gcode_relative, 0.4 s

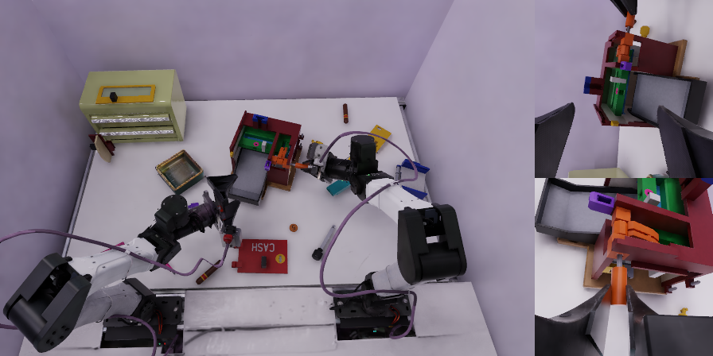R 364 -144 140, 41 85 -33, 88 -27 39, 16. L 266 54 178, 47 -87 -13, -35 -5 -94, 86. Camera -156 -6 958, 51 -3 -86, -4 -100 1

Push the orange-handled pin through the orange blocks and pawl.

T1 G91 G1 X0.1 Y0.3 Z0.0 A0.0 B0.0 C0.0 S0.0
T2 G91 G1 X-0.2 Y0.0 Z0.6 A0.1 B-0.1 C-0.1 S86.5
